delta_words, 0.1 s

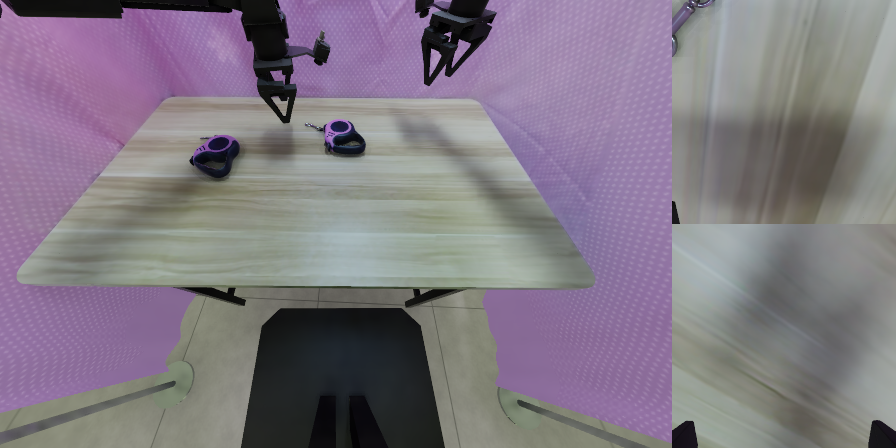R 225 189 482, 0 100 0, 81 0 58, 67. L -115 231 436, 1 100 0, 18 0 -98, 86. Base. Camera 327, 0 87 50, 100 0 0

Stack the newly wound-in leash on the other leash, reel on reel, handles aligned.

R right 0 open 1 L right 13 down 3 away 2 tipnear 1 ccw 1 open 1 B500500499
